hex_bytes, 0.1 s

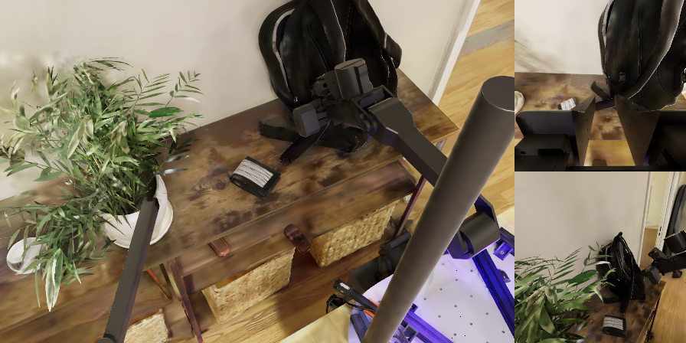R 137 795 759, -36 60 71, 88 -2 47, 28. Camera 1060, 0 81 58, 100 1 0

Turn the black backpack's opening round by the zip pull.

7AE8028CF79E86D7FACB0
